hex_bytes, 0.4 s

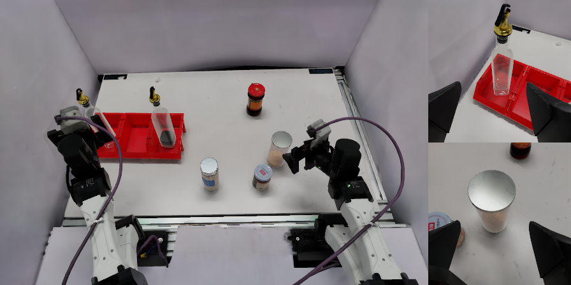R 239 782 453, -50 33 80, 84 -1 54, 86. L -413 667 469, -41 10 90, 91 0 42, 85. Camera 952, -3 85 52, 100 4 0

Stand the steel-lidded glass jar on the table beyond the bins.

7FD7FE80380680781400C7FD8008007FE80F80400C
